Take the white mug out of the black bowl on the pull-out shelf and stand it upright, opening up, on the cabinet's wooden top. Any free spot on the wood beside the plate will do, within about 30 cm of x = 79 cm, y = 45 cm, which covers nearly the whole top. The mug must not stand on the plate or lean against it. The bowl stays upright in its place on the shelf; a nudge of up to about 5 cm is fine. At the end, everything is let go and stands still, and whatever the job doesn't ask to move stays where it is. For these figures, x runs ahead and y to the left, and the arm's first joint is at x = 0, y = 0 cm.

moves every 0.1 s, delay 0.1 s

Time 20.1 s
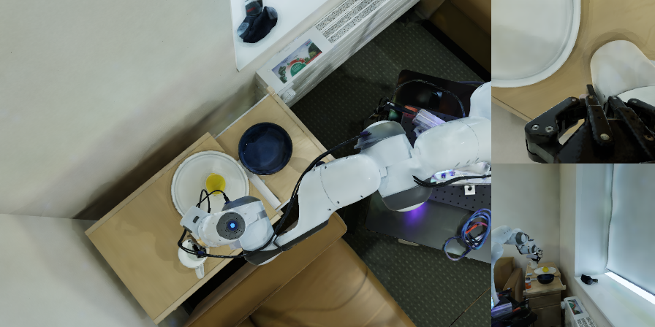C581 R456830241460591488516493401008e587736288

R502498500500500500534
R502498500500500500533
R502500501500500500524
R506494501500500499515
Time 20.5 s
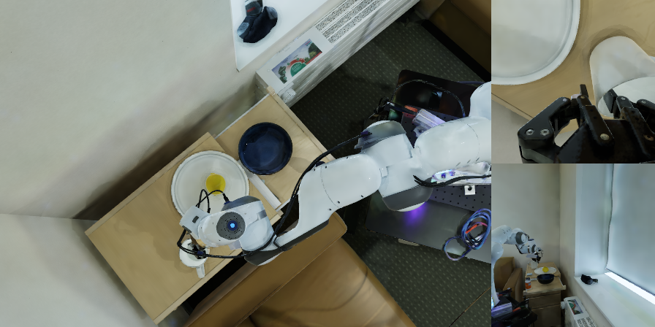C581 R456829241459591487515493401031e588735288

R508486502500500499507
R513470502
R518457503
R528448505500500499540
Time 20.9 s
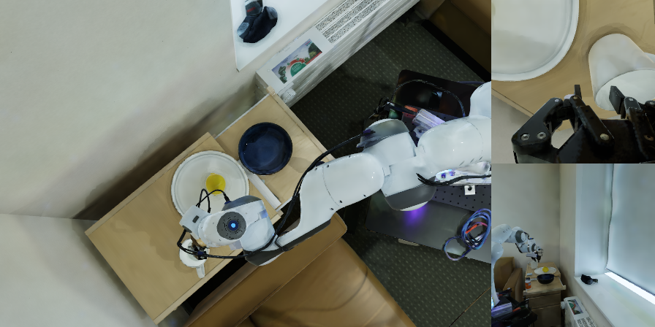C581 R457824241459591487515493401042e589731288

R537445506500500499540
R542449507500499499540
R544454507500499499531
R535472505501499499523
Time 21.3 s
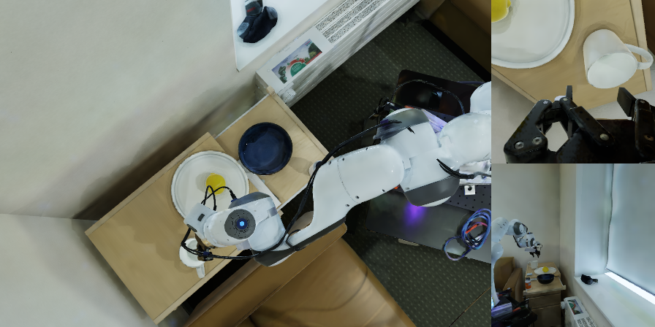C581 R463808242459591487515493401066e594715290

R525487504501500499514
R515498502500500500506
R508504500
R503504499
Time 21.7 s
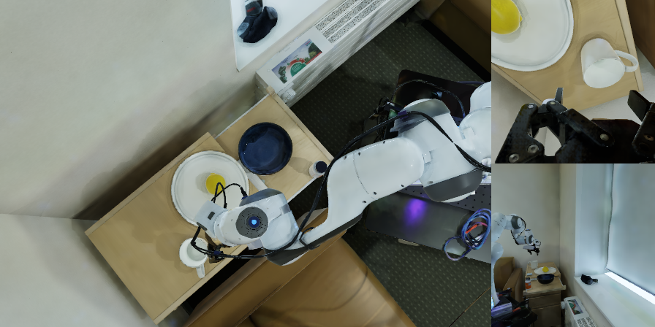C581 R470801244461591488515493401085e599705292

R500502499
hold
R499498499
R499498500
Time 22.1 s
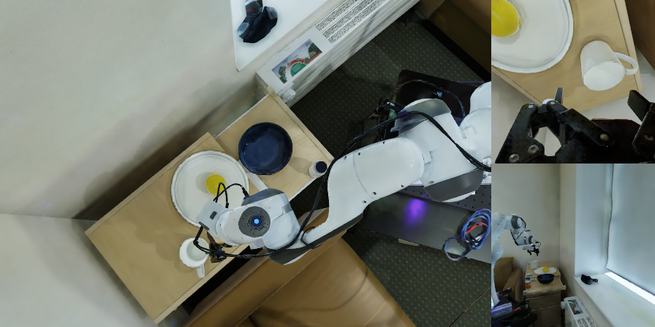C581 R471803244460591487515493401085e599705292

hold
hold
hold
hold
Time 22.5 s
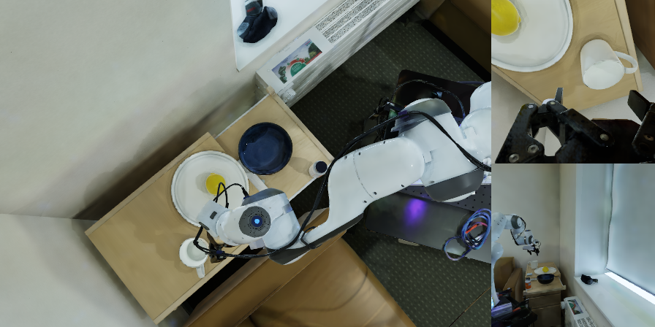C581 R470802243460591487515493401085e599704292

hold
hold
hold
hold
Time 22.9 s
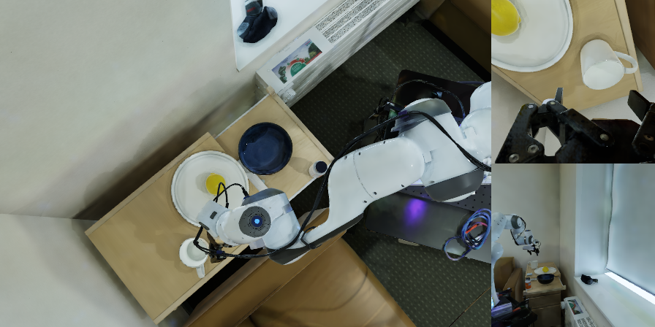C581 R470802243460591487515493401085e599704292

hold
hold
hold
hold
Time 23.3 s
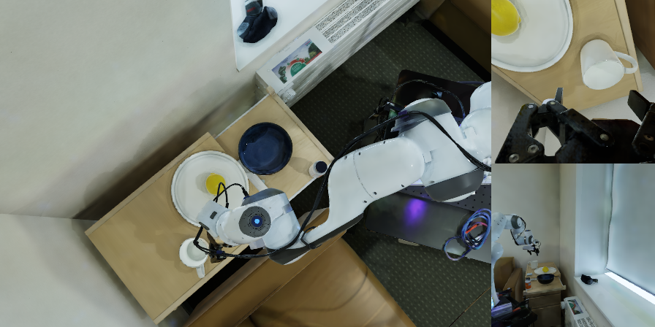C581 R470802243460591487515493401085e599704292

hold
hold
hold
hold
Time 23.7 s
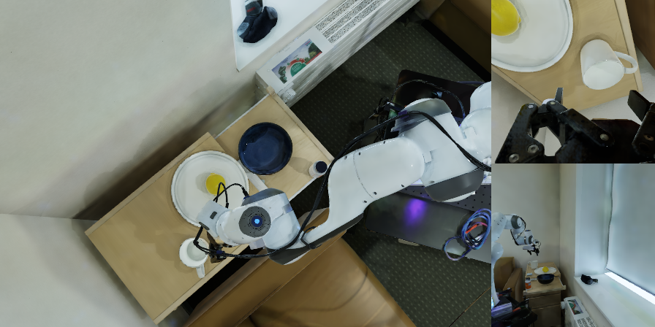C581 R470802243460591487515493401085e599704292

done
